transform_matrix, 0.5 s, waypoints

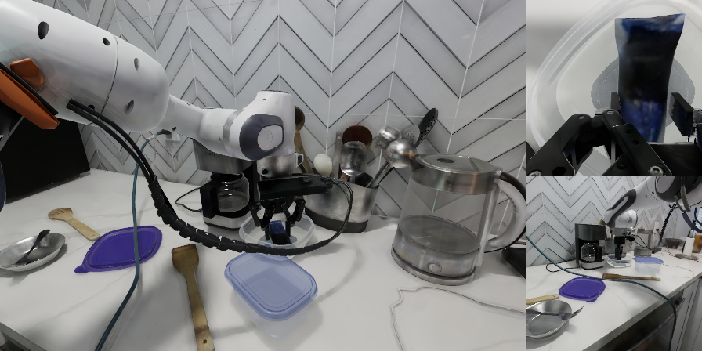R 729 -146 25, -1 -2 -100, -69 72 -1, 50. Camera 242 -422 400, 78 51 -36, 53 -84 -3
matrix: -0.725 -0.689 -0.006 0.729 -0.689 0.725 -0.016 -0.146 0.015 -0.007 -1.000 0.025; gripper: 0.050

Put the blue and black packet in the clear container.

matrix: -0.722 -0.692 -0.005 0.731 -0.691 0.722 -0.013 -0.144 0.013 -0.006 -1.000 0.025; gripper: 0.016
